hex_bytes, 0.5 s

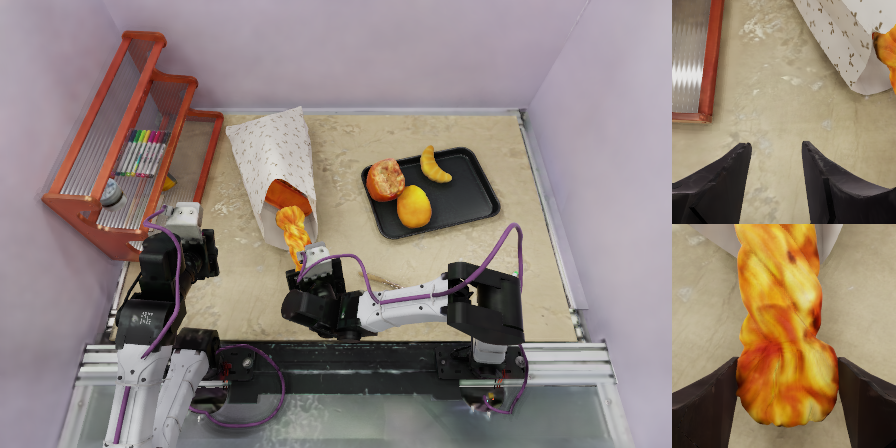R -52 899 338, -26 46 85, 96 2 28, 68. L -272 776 351, 1 53 85, 100 0 -1, 41. Camera 977, 0 88 47, 100 0 0

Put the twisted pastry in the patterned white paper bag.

9157DCA4F77B7F283BB688057FF8018008008008D8
